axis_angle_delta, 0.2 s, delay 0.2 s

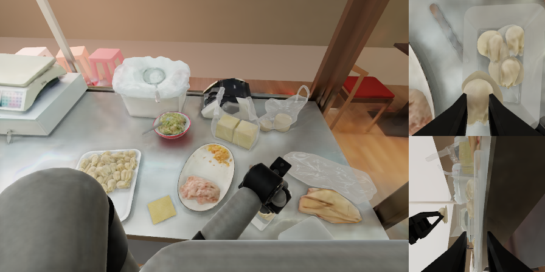R 225 -285 6, 91 41 0, -1 0 -100, 21. L 375 -104 116, 40 -20 -89, -69 -71 -15, 20. Base. Camera 65 61 681, 71 0 -71, 0 -100 0

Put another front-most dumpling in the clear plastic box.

right position: 0.0 0.0 0.0; rotation: -0.26 -0.97 0.05 0.1; gripper: 2.2
left position: -0.2 -0.6 -0.4; rotation: 0.82 -0.51 -0.27 2.1; gripper: 1.9
base: 0.0 0.0 0.0
